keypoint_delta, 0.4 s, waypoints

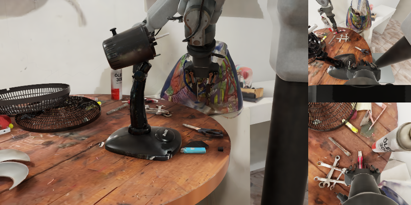R -80 394 1414, -7 100 -1, -15 0 99, 39. L 142 232 897, 12 85 52, 98 0 -22, 26. Camera 411, 0 28 96, 100 -1 0

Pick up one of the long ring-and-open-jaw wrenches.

R500487501501500495498500503 L500500500496500501505500499
